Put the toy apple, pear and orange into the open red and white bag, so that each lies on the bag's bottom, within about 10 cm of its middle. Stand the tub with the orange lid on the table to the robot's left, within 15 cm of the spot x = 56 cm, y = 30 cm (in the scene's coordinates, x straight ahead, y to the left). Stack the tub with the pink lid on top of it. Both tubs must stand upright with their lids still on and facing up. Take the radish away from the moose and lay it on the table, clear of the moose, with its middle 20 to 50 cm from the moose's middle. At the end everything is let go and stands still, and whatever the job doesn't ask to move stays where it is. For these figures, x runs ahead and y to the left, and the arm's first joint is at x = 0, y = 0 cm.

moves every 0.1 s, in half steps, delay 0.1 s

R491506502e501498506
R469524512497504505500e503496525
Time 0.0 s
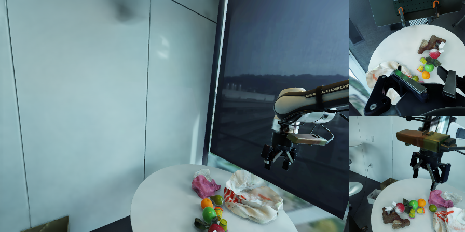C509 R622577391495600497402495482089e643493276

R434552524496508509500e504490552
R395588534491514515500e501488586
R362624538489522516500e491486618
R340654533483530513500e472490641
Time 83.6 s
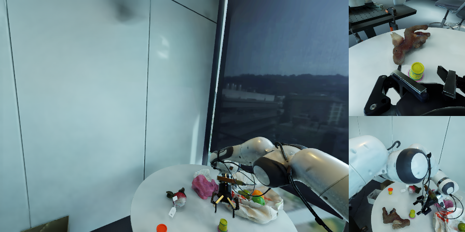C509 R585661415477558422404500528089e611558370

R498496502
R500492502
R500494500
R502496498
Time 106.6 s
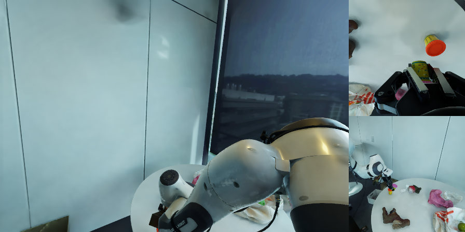C509 R515655399511589544404497529042e566531295

R450500504544486486490
R455504509539488487490
R463506513533490488490
R471504515529492489490
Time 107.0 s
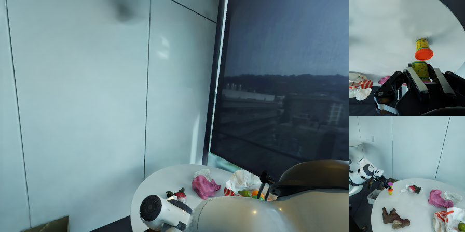C509 R507655396513578561403498523042e561543280

R479512512520494492490
R490518508513496495490
R496520509509498496490
R502516509505500497490
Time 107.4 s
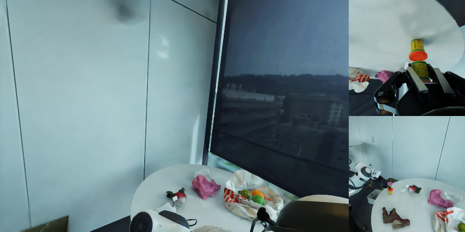C509 R503657396514569571402499520042e559553274

R504514509
R505514507
R505514505
R505514505
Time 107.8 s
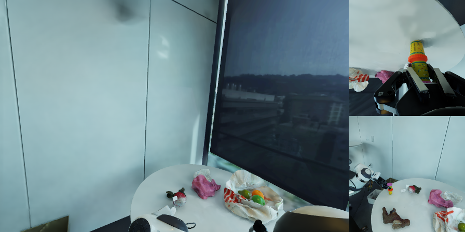C509 R502659397514568572402500520042e558557273

R505516503
R505514503
R505512503
R505510503496500499534
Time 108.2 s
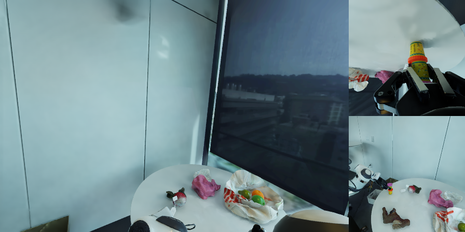C509 R502660397515567573402500520042e558558273

R506510501496500499534
R506508501496500499534
R504508499496500499527
R502506498496498499518
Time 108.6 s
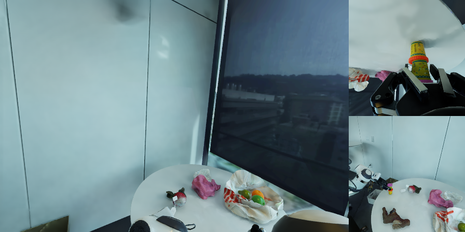C509 R503661398515567573402500520062e558559274

R501504496498498500509
R499502496
R499500496
hold
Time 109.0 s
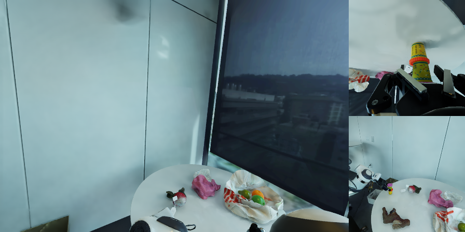C509 R503662398515567572402500521076e558559274

hold
hold
hold
hold
